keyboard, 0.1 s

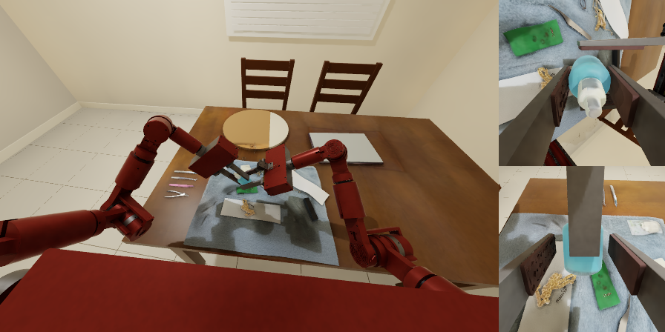R -13 491 364, -81 58 8, 10 0 100, 51. L -24 485 366, 70 71 -7, 71 -70 -6, 33. Base. Head 6 49. Camera 616, 0 75 66, 100 0 0

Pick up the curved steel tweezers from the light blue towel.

R> d7 r3 s1 L> a8 r6 w1 x33
